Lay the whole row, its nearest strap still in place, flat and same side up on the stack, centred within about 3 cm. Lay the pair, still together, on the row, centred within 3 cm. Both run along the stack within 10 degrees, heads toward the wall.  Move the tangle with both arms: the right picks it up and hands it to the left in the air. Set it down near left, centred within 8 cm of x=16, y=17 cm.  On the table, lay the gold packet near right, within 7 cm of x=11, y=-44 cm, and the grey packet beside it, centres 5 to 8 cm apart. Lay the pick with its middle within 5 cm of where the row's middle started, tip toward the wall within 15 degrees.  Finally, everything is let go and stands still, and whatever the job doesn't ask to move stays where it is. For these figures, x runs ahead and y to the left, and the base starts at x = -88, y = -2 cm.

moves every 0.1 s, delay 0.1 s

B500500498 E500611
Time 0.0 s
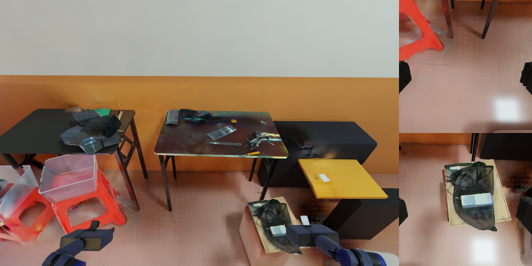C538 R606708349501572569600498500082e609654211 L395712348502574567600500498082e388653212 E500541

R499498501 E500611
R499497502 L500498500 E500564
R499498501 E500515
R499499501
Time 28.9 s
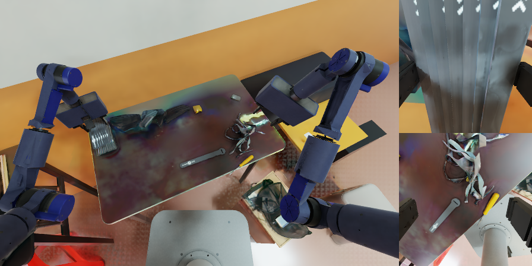C560 R555638343475595516583530452067e563625267 L393670353501600500412501452068e389629271 E500560

hold
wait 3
L500513501e505503497
L500537501e515509490
L500542498e517510488
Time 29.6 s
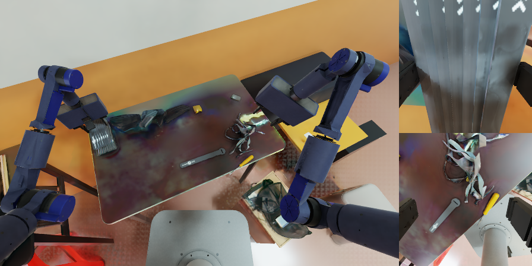C560 R555638343475595516583530452067e563625267 L392674353500600500412501452068e390629271 E500560

L501521497e508505493
L501504499
hold
hold
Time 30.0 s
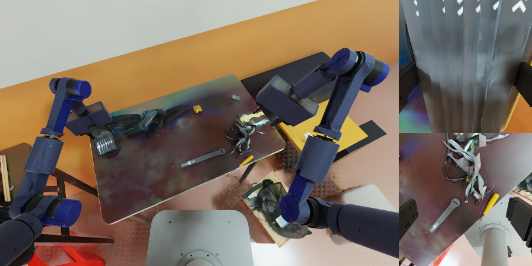C560 R555638343475595516583530452067e563625267 L392683352500600499412500452068e393632268 E500560

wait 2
L500502500
L500503499
L500504499
L500504500
L500503500
L500503500
L500503500
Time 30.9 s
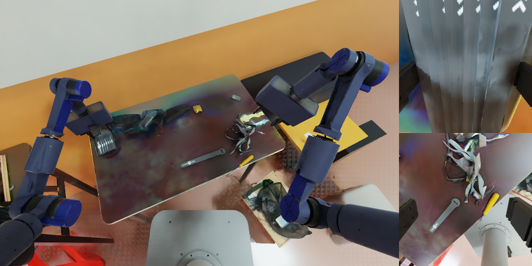C560 R555638343475595516583530452067e563625267 L392683353501600500412501452068e393632268 E500560

L500504499
L500504499
L500504500
L500504500
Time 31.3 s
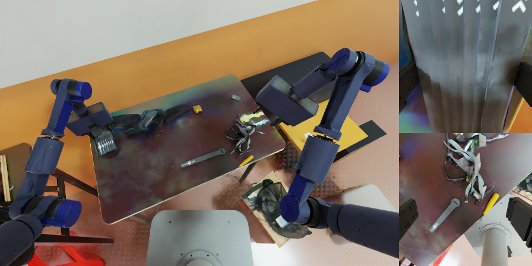C560 R555638343475595516583530452067e563625267 L392684353501600500412501452068e393632268 E500560

L500504499
L500500500
L500500500
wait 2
L500501500500500500514
